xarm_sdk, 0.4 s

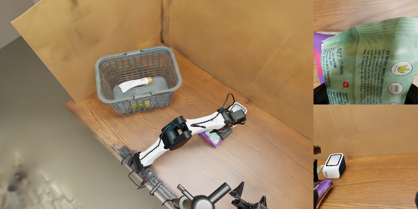R 243 -219 200, 99 15 -2, 15 -98 -16, 101. L 425 49 97, 19 1 -98, -14 -99 -3, 71. Camera -59 40 1150, 32 31 -89, 66 -75 -2
right.set_servo_cartesian([243.0, -219.1, 200.1, -98.5, -80.4, -72.9])
right.set_gripper_position(846)
left.set_servo_cartesian([424.5, 49.2, 96.5, -178.1, -11.0, -8.2])
left.set_gripper_position(592)

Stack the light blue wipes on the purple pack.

right.set_servo_cartesian([243.0, -219.1, 200.4, -98.2, -80.4, -73.1])
left.set_servo_cartesian([422.6, 55.6, 65.3, -175.2, -8.6, -8.2])
left.set_gripper_position(568)
